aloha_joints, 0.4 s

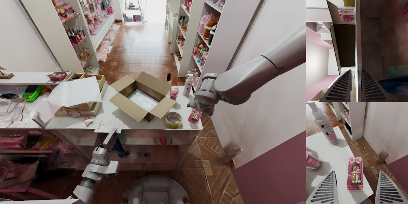R joints 69 -33 -154 -135 166 45 -49, 506 -237 78, 44 -24 -86, -48 -88 0, 119. L joints 96 29 9 -98 70 3 38, 401 236 4, 98 -21 -7, -7 2 -100, 28. Base. Head 0 47. Camera 61 27 624, 68 0 -74, 1 -100 0
[1.668, 0.505, 0.165, -1.712, 1.224, 0.058, 0.661, 0.24, 1.198, -0.575, -2.683, -2.357, 2.903, 0.778, -0.853, 0.99, 0.000, 0.000, 0.000, 0.000, 0.827]

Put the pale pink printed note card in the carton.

[1.666, 0.504, 0.165, -1.709, 1.225, 0.058, 0.661, 0.00, 1.198, -0.575, -2.683, -2.357, 2.903, 0.778, -0.853, 0.99, 0.000, 0.000, 0.000, 0.000, 0.825]
